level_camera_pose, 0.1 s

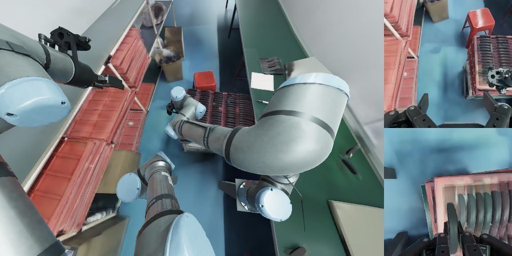R -89 736 386, 1 100 4, 19 -4 98, 17. L -339 330 333, 3 88 47, 100 2 -9, 88. Camera 1009, -4 92 40, 100 5 0
R478684346501600504519496598017 L415582333503588547600502491088

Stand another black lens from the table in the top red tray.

R478696346503599511519488598000
